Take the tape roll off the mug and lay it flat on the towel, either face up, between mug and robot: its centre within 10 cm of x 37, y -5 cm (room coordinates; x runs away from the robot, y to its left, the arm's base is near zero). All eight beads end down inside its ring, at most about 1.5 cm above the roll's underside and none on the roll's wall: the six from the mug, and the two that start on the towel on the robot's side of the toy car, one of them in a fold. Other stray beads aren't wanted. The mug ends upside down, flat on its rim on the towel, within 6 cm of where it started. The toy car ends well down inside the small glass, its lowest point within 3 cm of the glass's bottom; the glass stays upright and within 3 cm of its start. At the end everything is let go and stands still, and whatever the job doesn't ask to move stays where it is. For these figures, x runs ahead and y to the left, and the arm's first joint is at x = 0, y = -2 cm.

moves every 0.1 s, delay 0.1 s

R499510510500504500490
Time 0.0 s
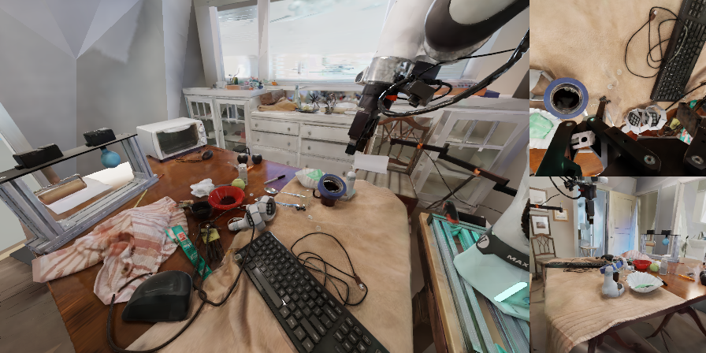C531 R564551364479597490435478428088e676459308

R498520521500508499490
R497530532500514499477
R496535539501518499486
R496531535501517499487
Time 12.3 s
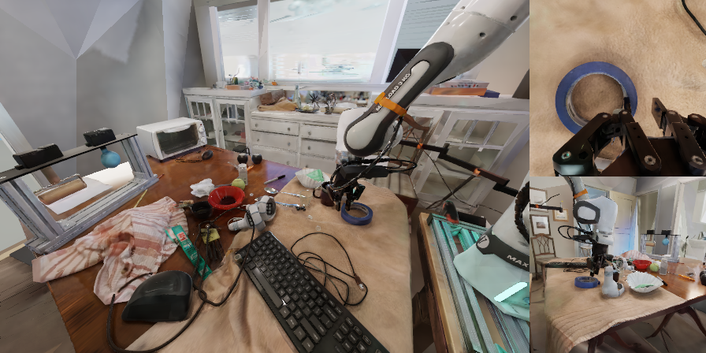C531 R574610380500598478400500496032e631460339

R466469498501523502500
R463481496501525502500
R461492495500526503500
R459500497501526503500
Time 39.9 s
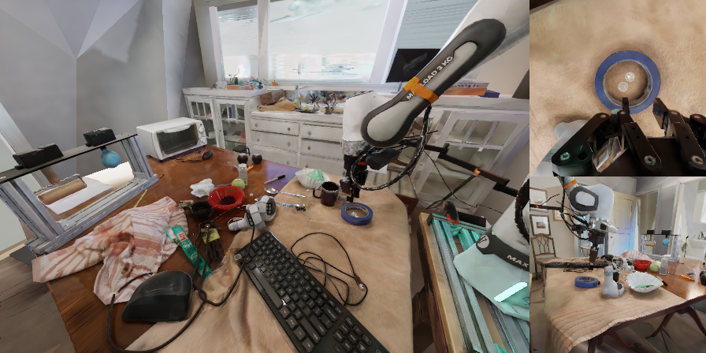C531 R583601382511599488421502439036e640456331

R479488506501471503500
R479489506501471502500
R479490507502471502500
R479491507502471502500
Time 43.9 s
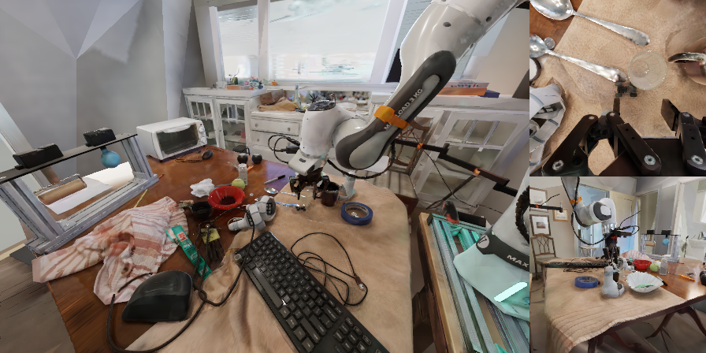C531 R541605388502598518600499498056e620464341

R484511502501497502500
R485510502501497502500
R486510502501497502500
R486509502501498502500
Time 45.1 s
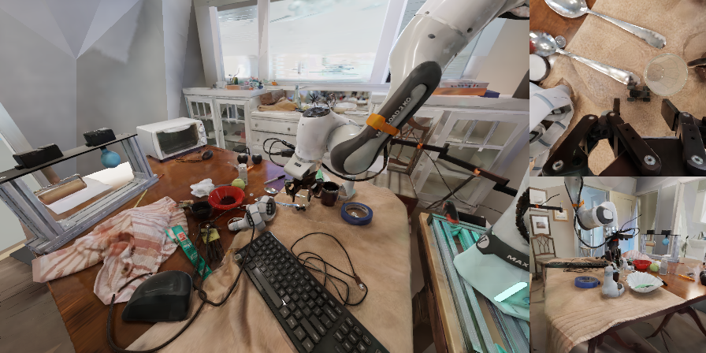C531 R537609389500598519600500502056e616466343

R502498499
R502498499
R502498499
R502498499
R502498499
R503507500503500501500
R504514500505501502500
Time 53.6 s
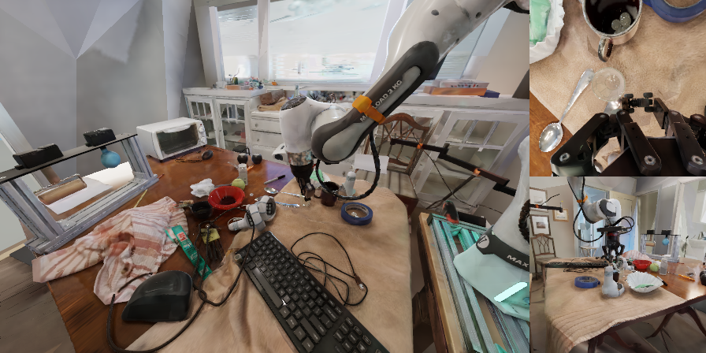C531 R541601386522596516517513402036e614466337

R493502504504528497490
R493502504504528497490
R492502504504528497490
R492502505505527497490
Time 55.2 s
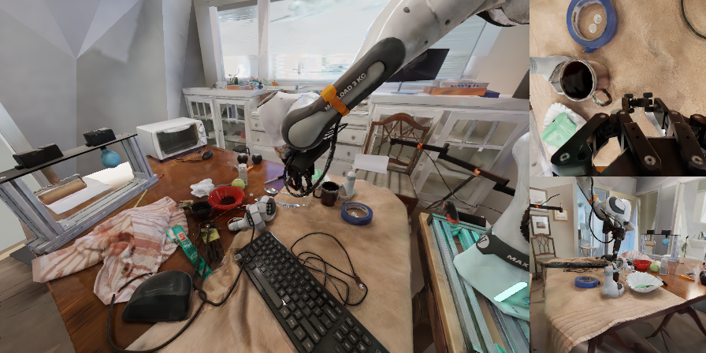C531 R542595389542590508426539445036e605472337

R493503505510526495490
R493503504510526494490
R493503504510525494490
R493503504510525494490
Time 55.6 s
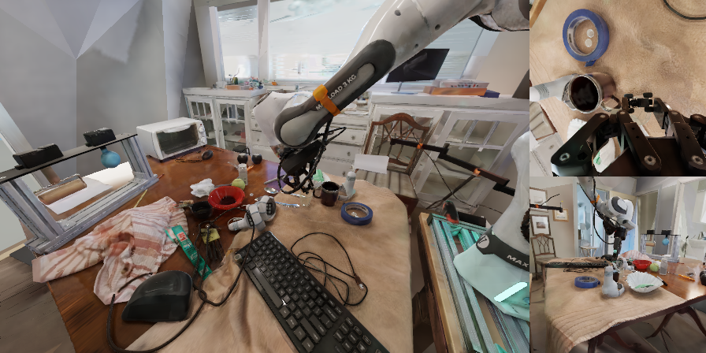C531 R542594390547588505416546471036e602474337

R493503505511525494490
R493503505511525494490
R493503505512525493490
R493503505512524493490
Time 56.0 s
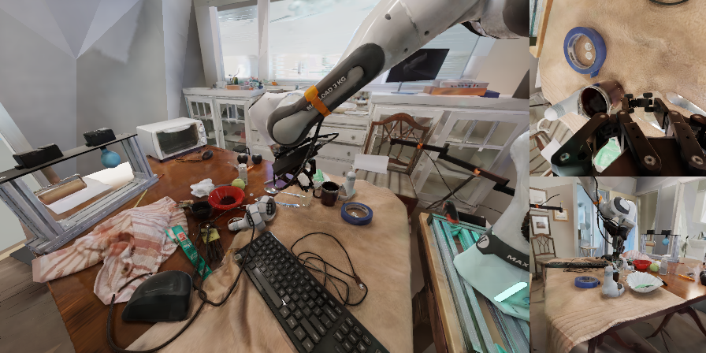C531 R543593391552585503414552499036e599476337

R493503505512524493490
R493504505512524493490
R494504505513523493490
R494504505513523493490
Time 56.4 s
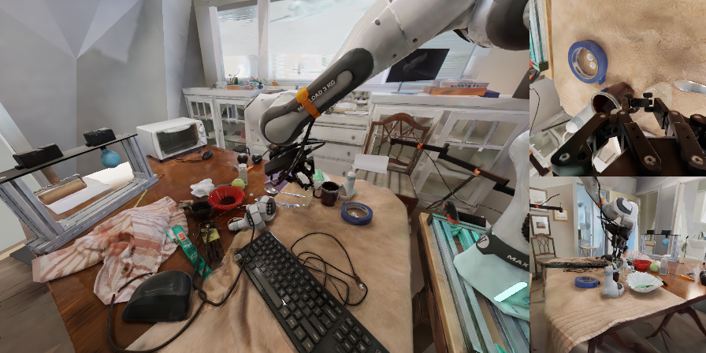C531 R543591392557582501420555526036e596479337

R494504505514523493490
R494504505514523493490
R494504505514523493490
R494504505514522492490
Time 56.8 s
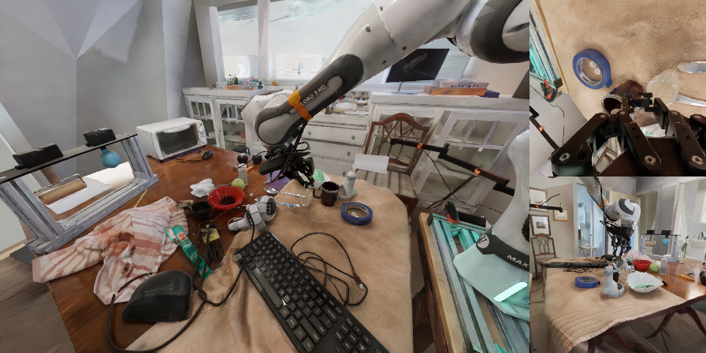C531 R544590393561579499432553552036e593482336

R494505506514522492490
R494506506515521492490
R493507506515521492490
R494508506515521492490
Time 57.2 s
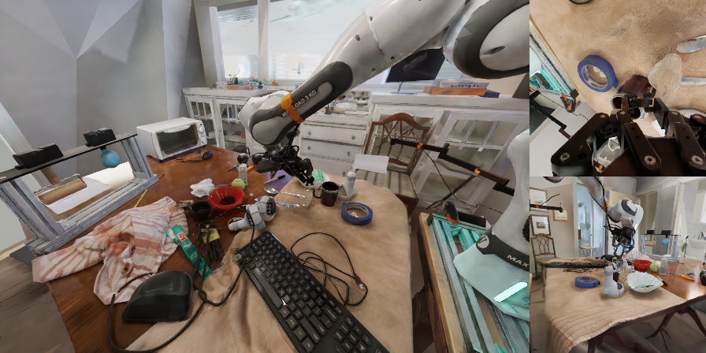C531 R545590395565576497450546573036e589486337

R494508506516521492490
R494510507516520492490
R494510507516520492490
R494512506516520491490
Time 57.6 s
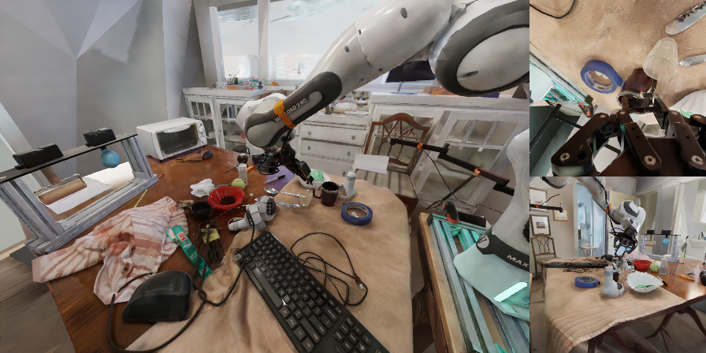C531 R545590396569573495468537587036e586490337

R494513505517519491490
R494515504515517492490
R493516503514515493490
R493514502509511494490
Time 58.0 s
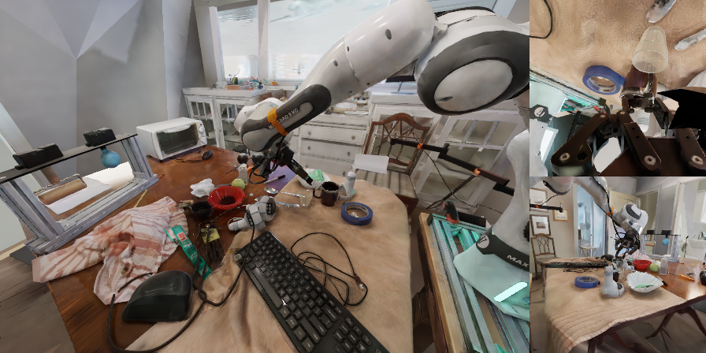C531 R546591398573568493491520597036e583496338

R493511501506507496490
R493509500503504497490
R493508499501502498490
R494507499
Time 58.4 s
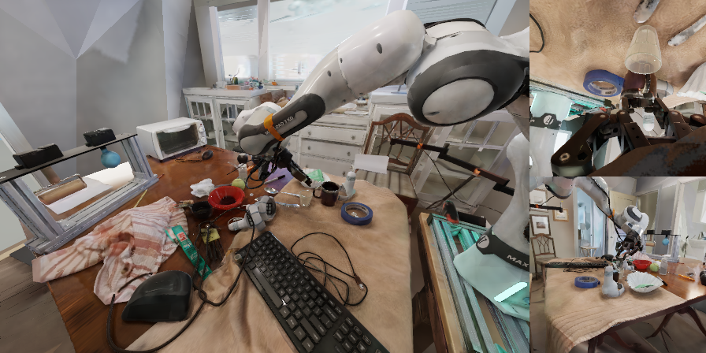C531 R546593399574566492499513599036e581500338

R494507498
R495507499
R496506500
R498503501
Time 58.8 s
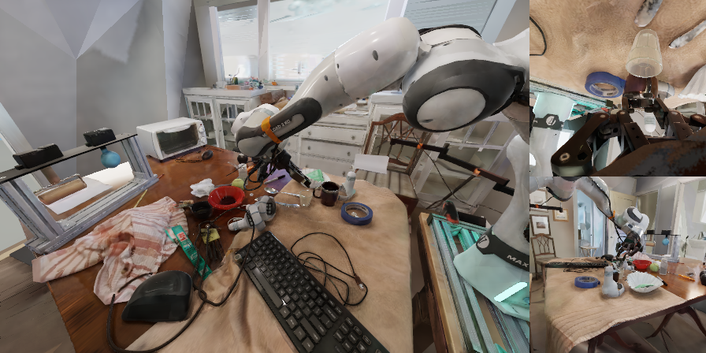C531 R545594398575566492500513599036e580502338

hold
hold
R500498500
hold
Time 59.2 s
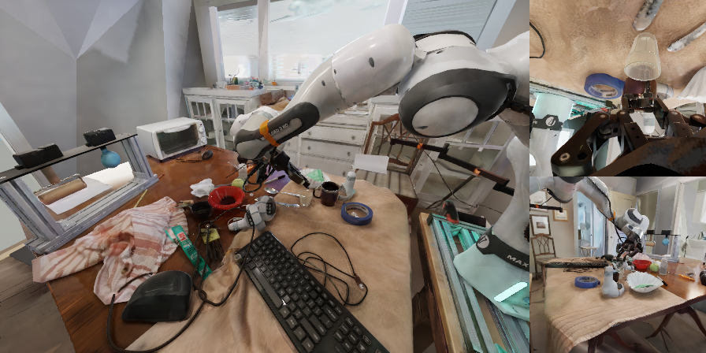C531 R544595399576565492500512599036e579504338

hold
hold
hold
hold
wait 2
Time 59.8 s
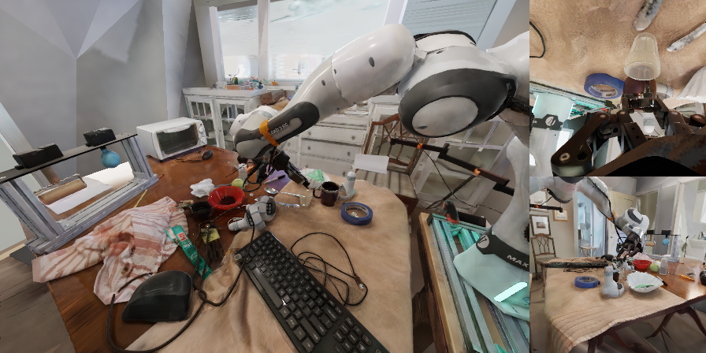C531 R544595399575565492499513599036e579504338

R502507500
R502513500
R502514499
R502518500
R501519501
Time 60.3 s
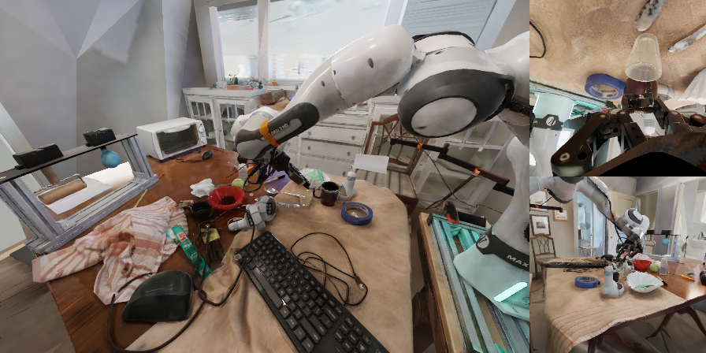C531 R544596398576565491500514599036e579504339

R500520501
R500519502
R499517502
R499516502
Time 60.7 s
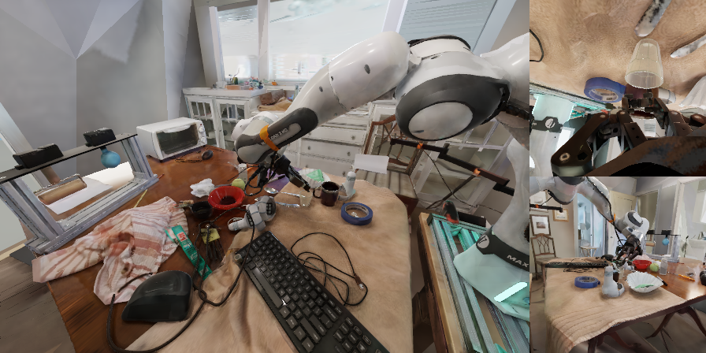C531 R545599398576564491500514599036e578506339

R499515502
R498515501
R498513501
R498511501
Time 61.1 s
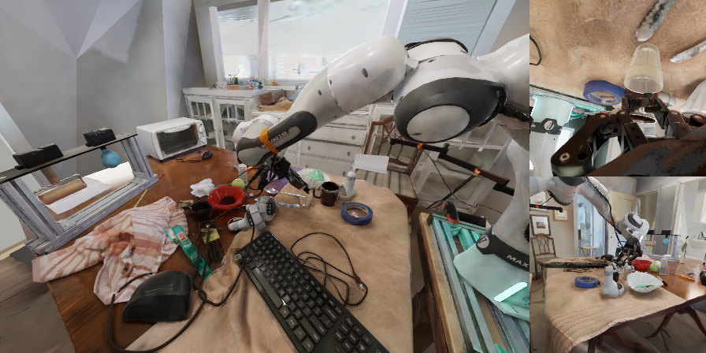C531 R545601398576564491500515599036e578507339

R498510502502500501514
R498509502502500501509
R499507501501500501509
R500505501
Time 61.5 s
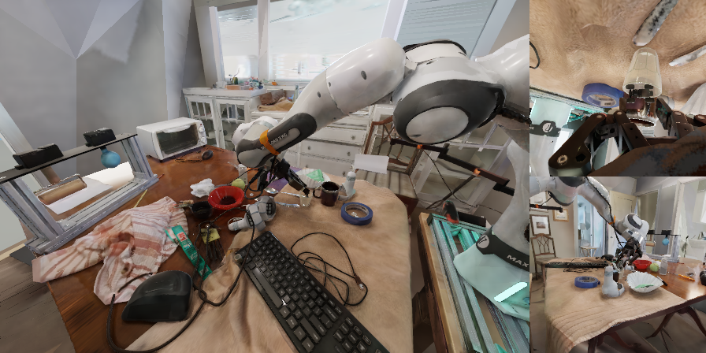C531 R545603399576565491499514599044e578507339

R500502500
hold
hold
hold
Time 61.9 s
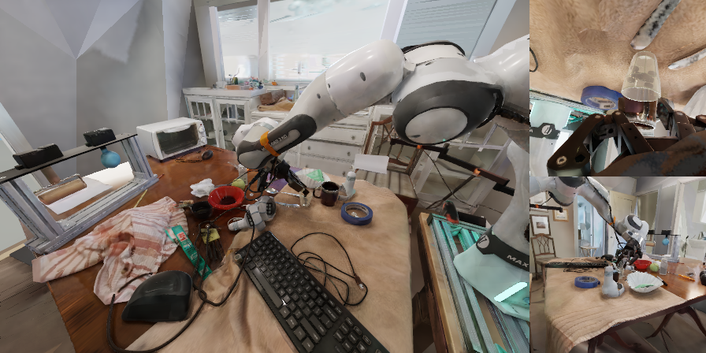C531 R545604399575565491499514599045e578508339

hold
hold
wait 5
R504491504502501501481
R507483508505503502481
